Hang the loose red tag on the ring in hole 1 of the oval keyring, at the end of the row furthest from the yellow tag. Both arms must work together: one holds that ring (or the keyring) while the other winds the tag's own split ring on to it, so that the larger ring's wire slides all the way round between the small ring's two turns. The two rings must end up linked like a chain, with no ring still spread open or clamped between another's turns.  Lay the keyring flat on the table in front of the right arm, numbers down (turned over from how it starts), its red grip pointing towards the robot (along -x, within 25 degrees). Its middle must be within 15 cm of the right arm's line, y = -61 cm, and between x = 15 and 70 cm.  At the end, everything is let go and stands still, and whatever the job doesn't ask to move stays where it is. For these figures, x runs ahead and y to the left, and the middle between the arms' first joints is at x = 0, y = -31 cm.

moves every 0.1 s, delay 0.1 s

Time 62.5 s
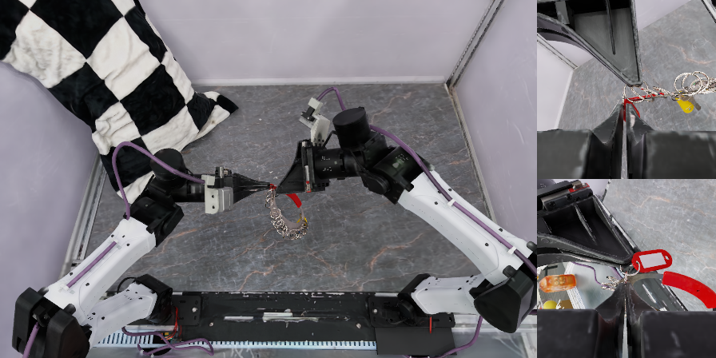C560 R498664343413546517548575545001 L495664343600503502500555417001

L500502500498499502500
L500505501496497504500
L500505501496496505500
L500506501496496506500
L500506501496495507500
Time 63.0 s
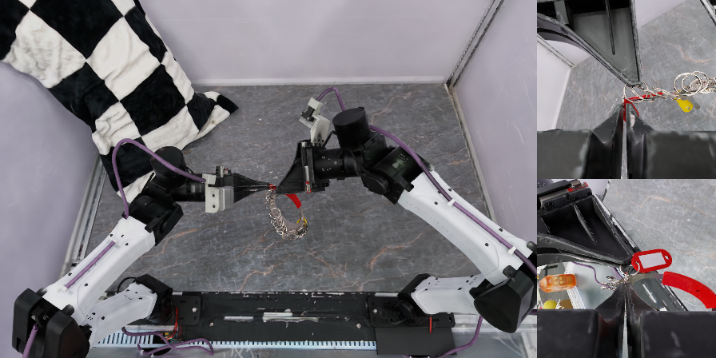C560 R498664343413546517548575545001 L495664343600505502499554416001

L500505501496494508500
L499505502497494509500
L499505502497493509500
L498505502497493509500
L498505503498493509500
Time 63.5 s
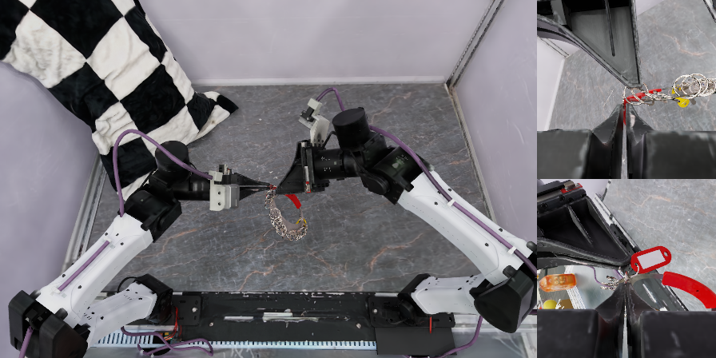C560 R498664343413546517548575546001 L495664343599512504497552415001

L497505504498493510500
L497505504498492511500
L497506505498492512500
L497507505498491512500
L497508505498491513500
